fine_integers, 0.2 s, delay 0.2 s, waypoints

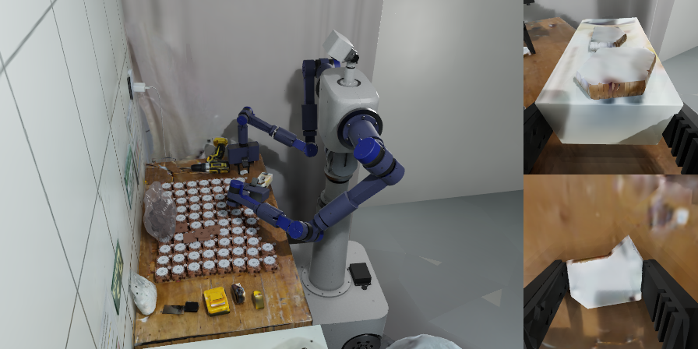R 393 -275 14, 0 0 -100, 99 14 0, 39. L 335 -96 43, -46 -82 -35, -87 50 -1, 51. Camera 515 1619 1291, -9 -82 -56, -99 11 0
39254,-27505,1422,20595,23710,78,3878,33456,-9640,4339,9944,-17244,7047,5145

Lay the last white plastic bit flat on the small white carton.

37939,-27037,4646,20664,23744,104,0,33407,-9622,4332,9951,-17212,7090,1156
